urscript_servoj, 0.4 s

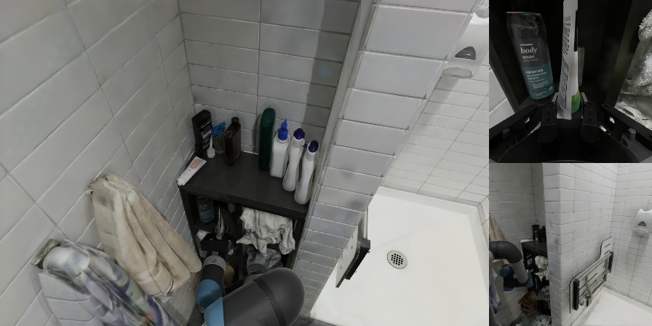R joints -144 -4 71 -224 -122 13, 655 478 -102, 95 2 -32, 2 -100 0, 34. Camera 94 332 924, 67 7 -74, 10 -99 0
servoj([-2.5144, -0.0723, 1.2351, -3.9140, -2.1376, 0.2193])
rq_move(154)

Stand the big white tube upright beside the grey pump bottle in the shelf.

servoj([-2.5572, 0.0148, 1.0185, -3.8264, -2.0940, 0.1835])
rq_move(254)
